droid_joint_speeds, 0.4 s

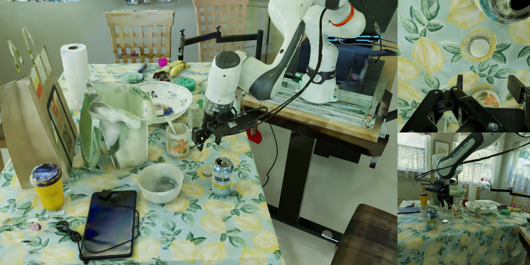R joints 1 41 -17 -91 -3 127 108, 651 -200 115, -12 -20 -97, 88 -48 0, 65. Camera 1551 262 830, -73 -41 -55, -49 87 1

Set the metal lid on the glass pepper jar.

[-0.13, -0.04, 0.11, -0.06, 0.19, 0.09, -0.14, 0.25]
